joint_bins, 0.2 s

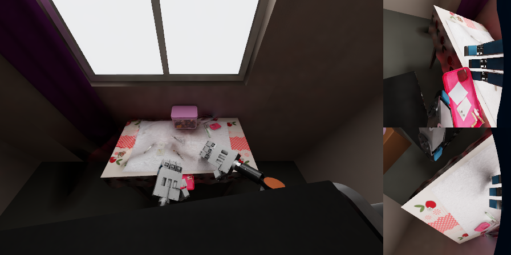R joints 111 -76 13 101 -35 -47 -143, 403 -201 35, 5 -47 -88, -99 -13 2, 142, tips -103 -34 149, -167 -204 124, -133 -217 126, -104 -235 124. L joints -82 -104 -22 61 -69 59 -84, 362 64 16, 14 37 -92, 95 21 23, 63, tips -101 51 143, -115 141 143, -85 152 141, -46 146 129. Torso joints 506. Base. Head -8 49. Camera 128 -9 707, 65 -9 -75, -14 -99 0

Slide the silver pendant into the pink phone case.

124 124 127 128 123 124 130 254 128 128 128 128 128 128 128 128 128 128 128 128 128 128 128 128 128 128 128 106 128 128 128 128 128 128 128 128 128 128 128 128 128 128 128 128 128 128
